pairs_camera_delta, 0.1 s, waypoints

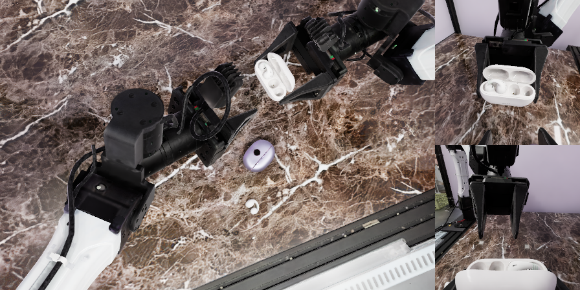R 85 -99 607, -86 49 -10, -50 -84 19, 68. L 33 -60 584, 78 -44 44, 58 78 -25, 42. Camera 757, 0 -19 -98

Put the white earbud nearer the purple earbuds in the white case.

R: position x=+2 y=+1 z=+1 rotation rx=+0.0 ry=-0.3 rz=-0.5 grip=-41 | L: position x=+5 y=+57 z=+27 rotation rx=-19.1 ry=-22.1 rz=+3.5
